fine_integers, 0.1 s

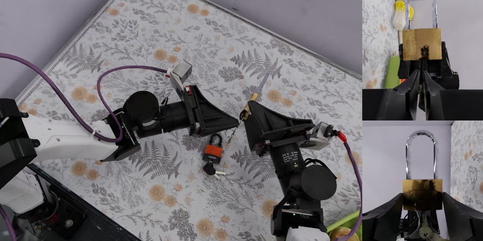R 412 -9 197, 71 71 0, 0 -1 -100, 57. L 371 19 195, 73 -68 -1, -4 -6 100, 7. Camera 139 -6 762, 29 19 -94, 54 -84 0
41151,-920,19713,-14882,6121,-6186,5696,37105,1907,19456,15160,5950,6875,715

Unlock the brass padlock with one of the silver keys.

41115,-863,19804,-14876,6118,-6226,1628,37101,1898,19224,15201,5940,6804,0
